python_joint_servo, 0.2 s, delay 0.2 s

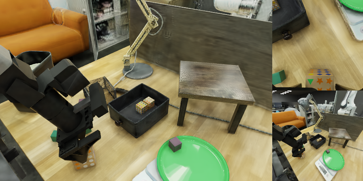R joints -17 98 37 -4 9 16, 277 -98 51, 36 -27 -89, -58 -82 1, 73. Camera 143 -405 468, 61 51 -60, 63 -78 -2
arm.servo_j([-0.292, 1.711, 0.648, -0.069, 0.152, 0.287])
arm.gripper.move(0.073)

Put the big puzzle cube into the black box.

arm.servo_j([-0.311, 1.751, 0.653, -0.047, 0.126, 0.264])
arm.gripper.move(0.074)
